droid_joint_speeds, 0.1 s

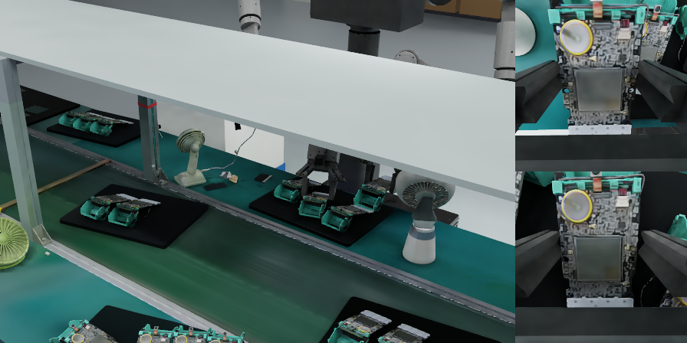R joints 137 -113 -145 -53 3 73 63, 338 94 42, 48 18 -86, 30 -95 -3, 70. L joints 71 82 -44 -116 -13 109 -70, 322 285 130, 20 -2 -98, -1 -100 1, 65. Camera 1783 984 934, -71 -55 -43, -61 79 0

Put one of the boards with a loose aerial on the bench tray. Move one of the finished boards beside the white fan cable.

[0.01, -0.01, 0.00, 0.01, 0.00, 0.00, 0.01, 0.00, 0.00, 0.00, 0.00, 0.00, 0.00, 0.00, 0.00, 0.27]
